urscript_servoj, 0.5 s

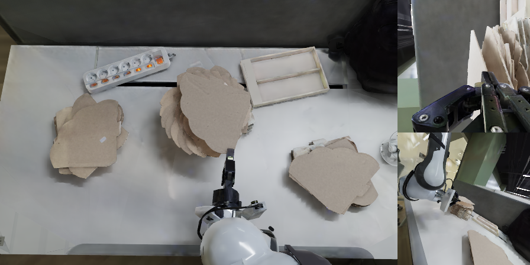R joints 25 20 -2 -159 -151 96 89, 511 75 185, 99 -11 -8, -8 1 -100, 3. Camera 255 167 1193, 30 0 -95, 0 -100 0
servoj([0.4365, 0.3408, -0.0349, -2.7746, -2.6273, 1.6840, 1.5618])
rq_move(247)

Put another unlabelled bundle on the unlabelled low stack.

servoj([0.4909, 0.2852, -0.0862, -2.8017, -2.6175, 1.7165, 1.5543])
rq_move(255)
